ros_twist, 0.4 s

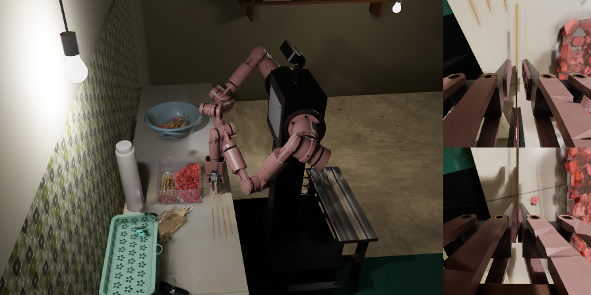R 301 18 63, 4 17 -99, 98 -21 0, 1. L 321 112 58, -3 -14 -99, 98 -21 0, 15. Camera 444 1559 1282, -8 -82 -56, -99 10 0

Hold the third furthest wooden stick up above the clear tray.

right_twist: {linear: {x: 0.001, y: -0.001, z: 0.000}, angular: {x: 0.00, y: 0.00, z: 0.00}}
right_gripper: {position: 0.026}
left_twist: {linear: {x: 0.001, y: 0.001, z: -0.002}, angular: {x: 0.00, y: 0.00, z: 0.01}}
left_gripper: {position: 0.000}
